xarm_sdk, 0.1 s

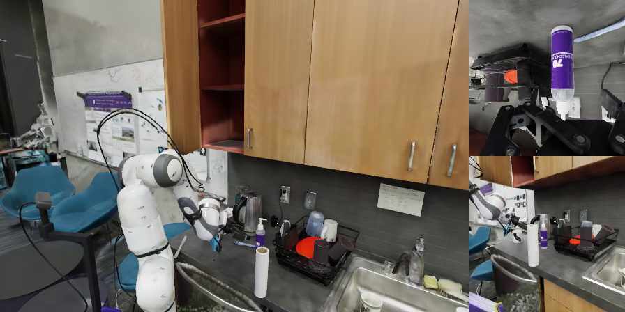R 511 -172 141, 50 -72 -47, 82 57 0, 89. Camera -590 -442 794, 93 29 -22, 29 -96 0
arm.set_servo_cartesian([511.4, -171.6, 141.2, 179.6, 61.9, 124.4])
arm.set_gripper_position(850)

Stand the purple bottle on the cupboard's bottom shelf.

arm.set_servo_cartesian([518.9, -182.4, 134.2, 179.6, 61.9, 124.4])
arm.set_gripper_position(849)
